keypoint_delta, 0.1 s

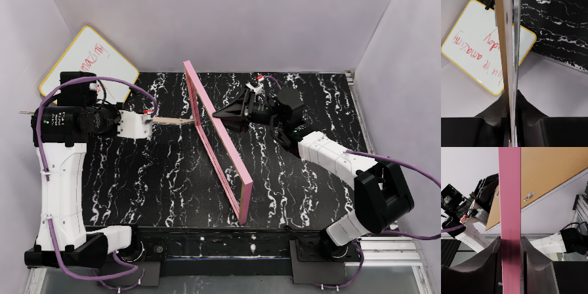R -5 629 474, -97 -1 23, -1 100 -2, 20. L -293 602 446, 8 79 61, -7 61 -79, 5. Camera 957, 0 86 51, 100 0 0

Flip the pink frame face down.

R531509515501499499500490498 L500500500500497504499503496
